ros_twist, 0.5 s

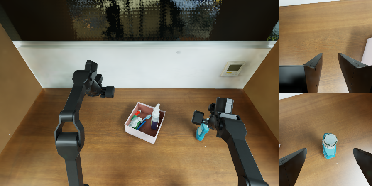R 329 -339 210, 56 -23 -79, -37 -93 1, 78. L 499 235 218, 41 -4 -91, -10 -99 0, 27. Camera -48 12 826, 68 0 -73, 0 -100 0

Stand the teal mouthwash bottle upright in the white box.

right_twist: {linear: {x: 0.037, y: -0.010, z: -0.044}, angular: {x: 0.00, y: 0.00, z: 0.01}}
right_gripper: {position: 0.078}
left_twist: {linear: {x: 0.000, y: 0.000, z: 0.000}, angular: {x: 0.00, y: 0.00, z: 0.00}}
left_gripper: {position: 0.028}
